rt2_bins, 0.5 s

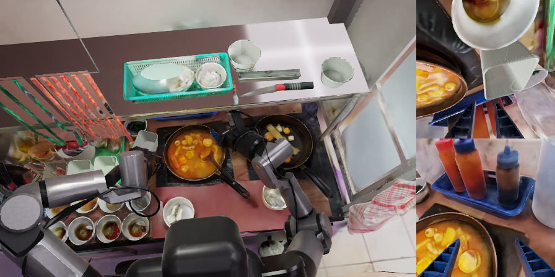R 535 -115 110, 69 50 -52, 50 -85 -16, 66. L 460 143 120, 55 -1 -83, 37 90 24, 20. Camera 49 -47 1089, 41 -2 -91, -9 -100 -2

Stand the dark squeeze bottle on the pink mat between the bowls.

0 155 160 121 100 139 108 89 128 128 128 128 128 128 202
